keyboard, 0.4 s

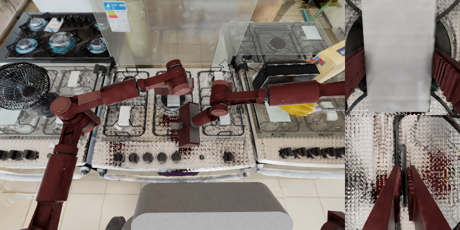R 9 718 283, -44 89 12, 3 -12 99, 5. L 3 708 469, 0 97 26, 100 0 1, 61. Camera 756, 0 89 46, 100 0 0

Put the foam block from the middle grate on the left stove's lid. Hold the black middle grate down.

R> a1 f2 x5 L> a1 r15 x11
